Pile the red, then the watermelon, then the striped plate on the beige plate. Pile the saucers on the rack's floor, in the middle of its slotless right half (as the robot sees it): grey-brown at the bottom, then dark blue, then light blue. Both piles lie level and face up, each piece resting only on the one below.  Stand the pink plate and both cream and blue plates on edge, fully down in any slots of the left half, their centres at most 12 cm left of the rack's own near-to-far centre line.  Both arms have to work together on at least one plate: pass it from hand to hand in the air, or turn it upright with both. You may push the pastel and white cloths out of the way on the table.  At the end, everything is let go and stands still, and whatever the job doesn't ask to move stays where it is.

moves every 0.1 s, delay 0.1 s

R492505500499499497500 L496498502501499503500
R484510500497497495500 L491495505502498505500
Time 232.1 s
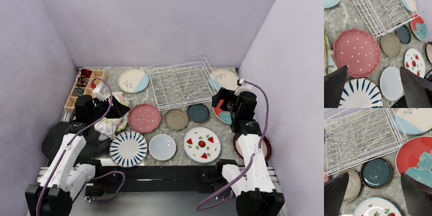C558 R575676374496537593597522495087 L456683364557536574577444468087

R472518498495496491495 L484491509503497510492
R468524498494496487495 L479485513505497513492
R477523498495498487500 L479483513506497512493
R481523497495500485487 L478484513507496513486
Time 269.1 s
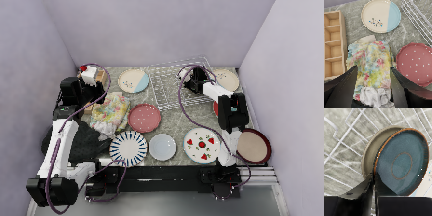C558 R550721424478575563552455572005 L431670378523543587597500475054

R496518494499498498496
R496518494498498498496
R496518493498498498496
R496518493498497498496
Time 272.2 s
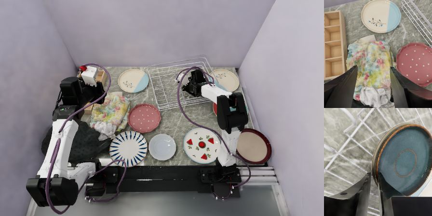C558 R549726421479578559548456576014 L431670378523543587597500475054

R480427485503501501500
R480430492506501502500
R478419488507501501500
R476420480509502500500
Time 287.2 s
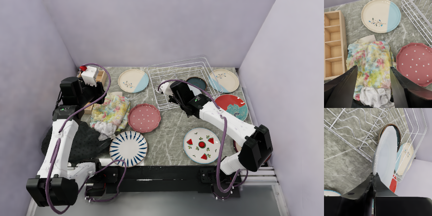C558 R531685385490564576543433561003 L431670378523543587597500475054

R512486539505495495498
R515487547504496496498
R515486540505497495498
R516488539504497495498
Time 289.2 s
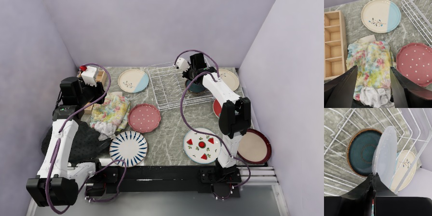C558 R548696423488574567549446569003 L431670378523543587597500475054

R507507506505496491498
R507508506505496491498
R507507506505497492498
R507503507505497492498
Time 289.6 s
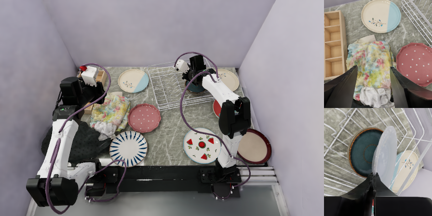C558 R548699423488574566549447569003 L431670378523543587597500475054

R507500507505497492498
R507498507505497492498
R507498506505497492498
R507498506505497491498
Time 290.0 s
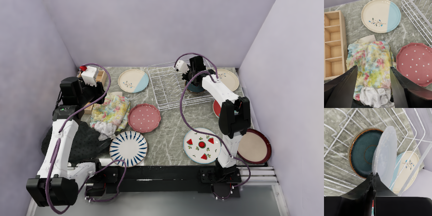C558 R548700423487574566549447569003 L431670378523543587597500475054

R507499506505497491498
R507498505504497492498
R507497504503498493498
R505496503503499495498
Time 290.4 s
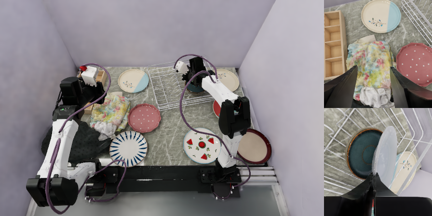C558 R549701424488573568546443569003 L431670378523543587597500475054

R504497502502499496498
R502498501
R501498499
hold
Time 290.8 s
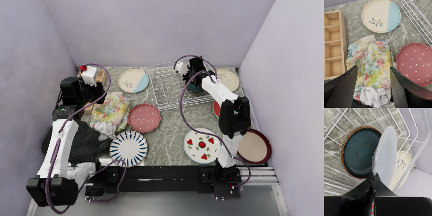C558 R550700425491572569542440568003 L431670378523543587597500475054

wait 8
R498506497500501502504
R496514494
R496519494
R496517497
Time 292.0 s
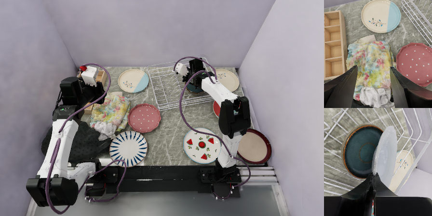C558 R550704423492573567542441569003 L431670378523543587597500475054

R493510500504500503500
R491508502505500503500
R490511498504500503500
R490514494502500502500
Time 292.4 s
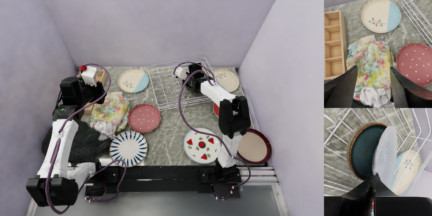C558 R550709423492572569542440568003 L431670378523543587597500475054

R489518491
R490521490499499502500
R491523489497499503509
R492523489497499503500
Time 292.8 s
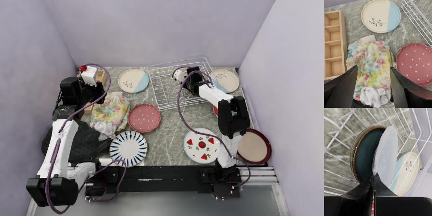C558 R549712423492569572542437565003 L431670378523543587597500475054

R493523489495499502500
R493523489495499502500
R493523490495499502500
R493525490495499502500
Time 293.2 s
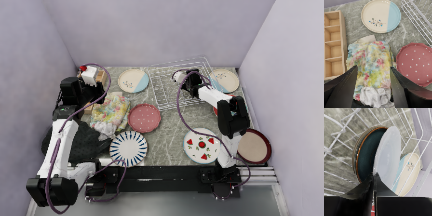C558 R548714422492568573542436564004 L431670378523543587597500475054

R493526489494499502500
R494527489494499502509
R494528489493499502500
R494528489493499502500
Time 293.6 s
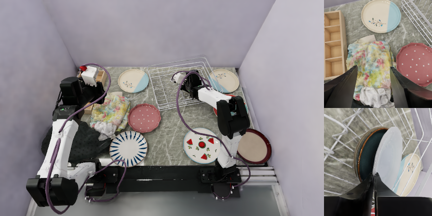C558 R548716422492567574542435564005 L431670378523543587597500475054

R494525490493499502500
R494525490493499502514
R495524490493499502511
R495524491493499502508
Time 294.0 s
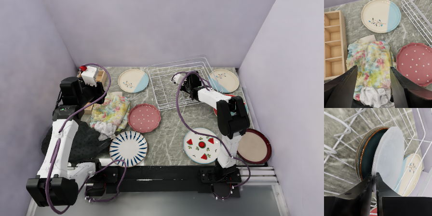C558 R548717422491567574543436564012 L431670378523543587597500475054

R494521492493499501500
R495519494494499501500
R497514494495499500500
R499509495497500500500
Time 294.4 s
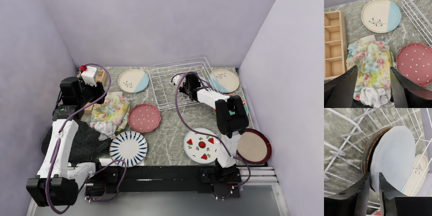C558 R547720421490569572543438566017 L431670378523543587597500475054

R499508495497500500500
R499508496497500500500
R500508496497500499500
R501507496
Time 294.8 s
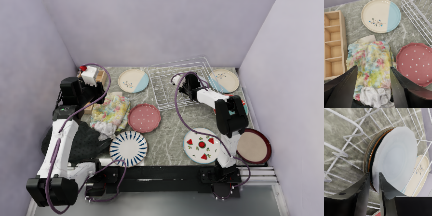C558 R546721420489570571544439566017 L431670378523543587597500475054

R503502498
R503500498
R503500498
R503500498
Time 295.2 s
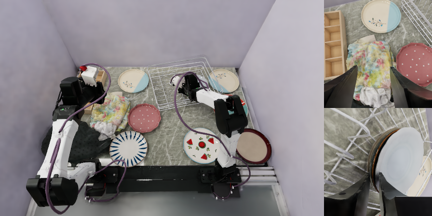C558 R546722420489571570543440567017 L431670378523543587597500475054

R503500498
R503500498
R503500498
R503500498
R502500498
R502500498
R502500499
hold
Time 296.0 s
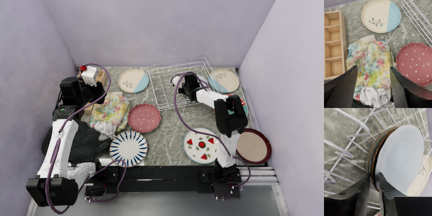C558 R546722420490571570543440567017 L431670378523543587597500475054

hold
hold
hold
hold
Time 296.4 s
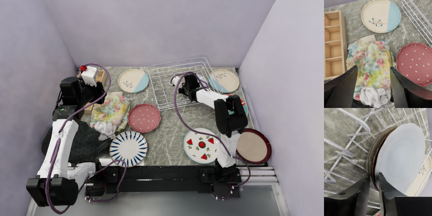C558 R546722420491571570543440567017 L431670378523543587597500475054

R499497498
R498495497
R496490495
R494486493
R491478491
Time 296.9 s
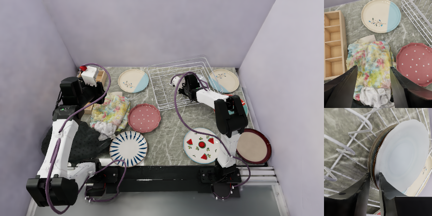C558 R547723419491572568542440568017 L431670378523543587597500475054

R487471489502499502500
R491461487502501502500
R496452486503503502500
R506437482504507501500
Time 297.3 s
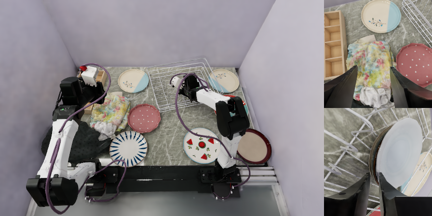C558 R546719415492574566541442570017 L431670378523543587597500475054

R514424481506510500500
R521421476507513499508
R526420474510514498508
R527439473511514498510
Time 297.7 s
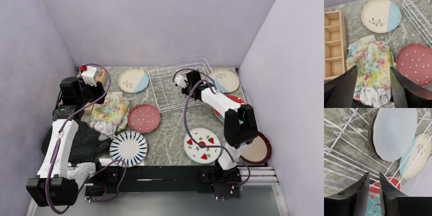C558 R551706404499577563544444570021 L431670378523543587597500475054

R528459472511513497505
R527479472510512496500
R526498472508512495505
R524504477510512495505
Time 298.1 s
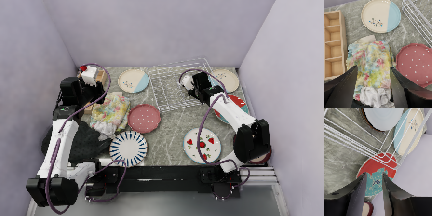C558 R561697392510575565548439563028 L431670378523543587597500475054

R522505481512511496500
R512495495514508499500
R509495502517508500500
R507498505519509500500
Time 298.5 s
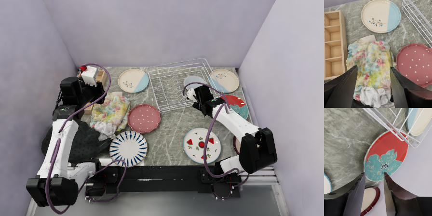C558 R569705380521577560547438562032 L431670378523543587597500475054

R510509499519510498500
R506501504517508499500
R505500509519508499500
R505501512521508500500
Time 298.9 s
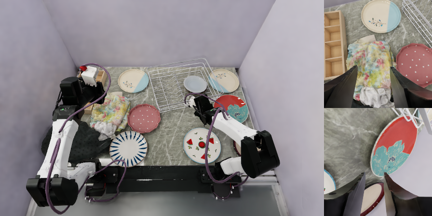C558 R573714373529575560547434559032 L431670378523543587597500475054

R508511506521509498500
R505504509519508499500
R503500514520508500500
R501498518521507501500
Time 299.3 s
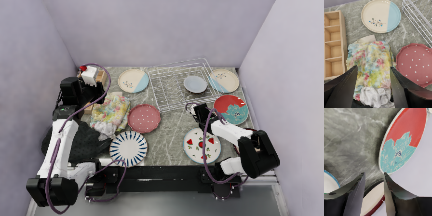C558 R577722368536570561546429554032 L431670378523543587597500475054

R501502515518507500500
R503502517515505501500
R502495525515504502500
R503492528516503503500
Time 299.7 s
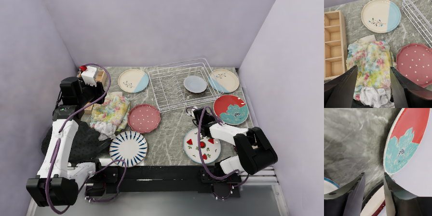C558 R579727367540567563545426550032 L431670378523543587597500475054

R504491527514503503500
R503492525513502502500
R501492524512501502500
R500493524511500502500
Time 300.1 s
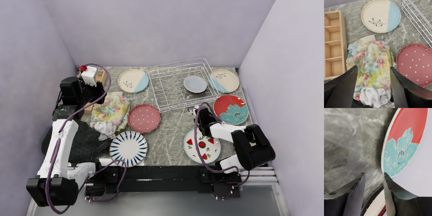C558 R582729370541564565547424545032 L431670378523543587597500475054

R501494523510499502500
R500493523510499502500
R498492521510499503500
R495491520510499503500
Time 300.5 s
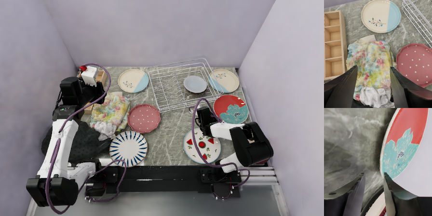C558 R584730371542564565547424544032 L431670378523543587597500475054

R494490519510499503500
R495490518510499503500
R495490517509499502500
R495490517509499502500
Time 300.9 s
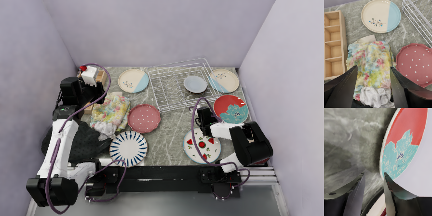C558 R584730372542563565547424544032 L431670378523543587597500475054

R495490516509500502500
R496491514508500502500
R497491512507500502500
R498492510505500502500
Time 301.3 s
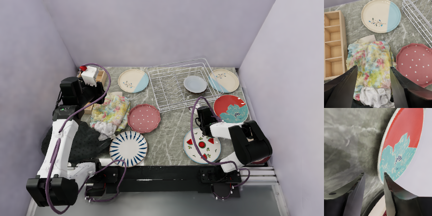C558 R583729374541561568548422541032 L431670378523543587597500475054

R498494506503500501500
R499496504
R498497503
R499497503
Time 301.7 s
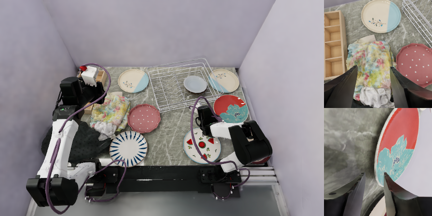C558 R583728375540559570548422539032 L431670378523543587597500475054

R499497503
R499497502
R499498502
hold
hold
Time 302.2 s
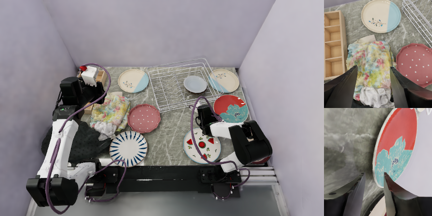C558 R583728376540559570548421538032 L431670378523543587597500475054

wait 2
R503504501
R506507503500500499500
R509510505
R510512507
R507509505
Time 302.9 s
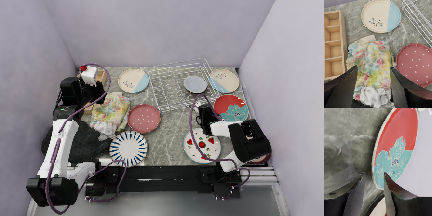C558 R584729377541559570548421538032 L431670378523543587597500475054

R506508505
R505508504
R506510504
R507510502
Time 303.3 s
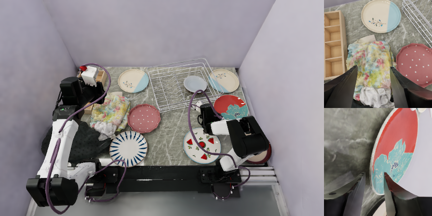C558 R586731379541558570548421538032 L431670378523543587597500475054

R506510502
R505509502
R505510501
R504508500
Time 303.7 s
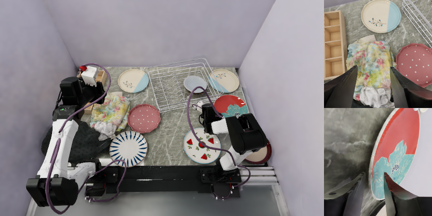C558 R588732381541558570548421538032 L431670378523543587597500475054

R502506499
R501505498500500500490
R500505497499500500490
R500505496499500500492
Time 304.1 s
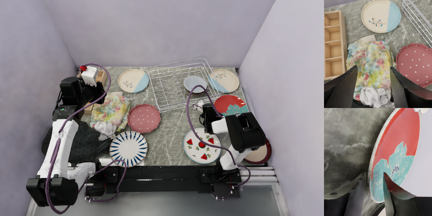C558 R589733382541558571548421538027 L431670378523543587597500475054

R501505496
R501504496
R501504496
R500504496499500500493
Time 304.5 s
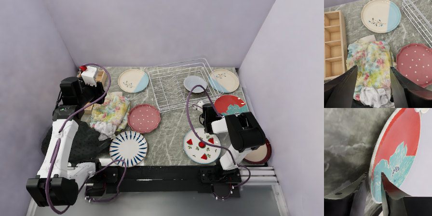C558 R589733382541558571548421538023 L431670378523543587597500475054

R500504496499500500493
R501503496499500500494
R501501498
hold
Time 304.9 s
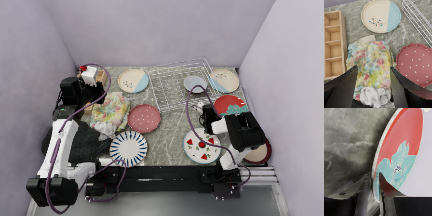C558 R589734381541559570548421538016 L431670378523543587597500475054

hold
R500499501500500500485
R500499500500500500485
R500499500500500500492
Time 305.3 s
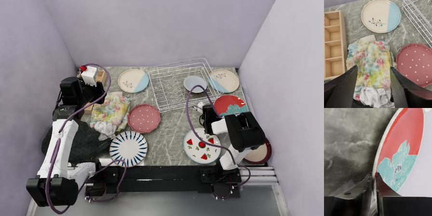C558 R589734381541558570548421538007 L431670378523543587597500475054

R498501500499499500495
R498501500499499500495
R499501499499499500496
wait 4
R500496499
R500492499
R502483496
R504474494
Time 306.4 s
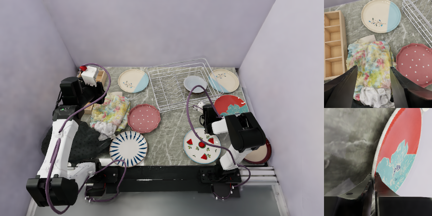C558 R589733380541559570548421539006 L431670378523543587597500475054

R511463488
R517457483
R522458481501506498497
R525458483503511494497
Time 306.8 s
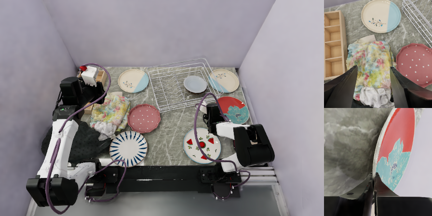C558 R590727376536563569550425543005 L431670378523543587597500475054

R529455482505517491497
R533451480507523490497
R536444478511529489497
R536437478514532487497
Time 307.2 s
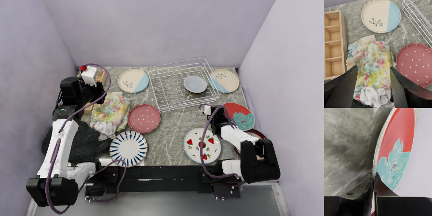C558 R595724365541569560554429545005 L431670378523543587597500475054

R530440477516534486497
R525446474515535486497
R520454469513535485497
R518458466512534485497
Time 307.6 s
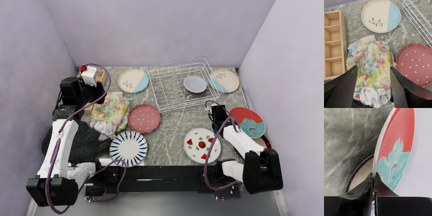C558 R599717357556567549561427530005 L431670378523543587597500475054

R520462463512534484497
R523466462511534483497
R523467471509527482497
R522470477508522481496
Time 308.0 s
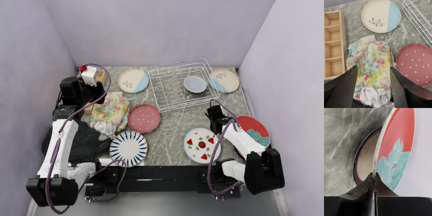C558 R599715346567566534567427512005 L431670378523543587597500475054

R521471482507518481497
R519476490507514481496
R518479496506509480497
R518481501505505480496
